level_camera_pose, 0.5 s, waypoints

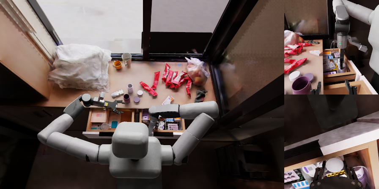R 80 1166 331, 0 100 0, -93 0 36, 48. L -147 1040 432, 96 26 -12, -12 0 -99, 70. Camera 1298, 0 89 46, 100 0 0
R520792333500600500407500536048 L463760358596526488488500401070

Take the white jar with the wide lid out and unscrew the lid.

R518766335500600500428500570004 L487767350595526483483500401070
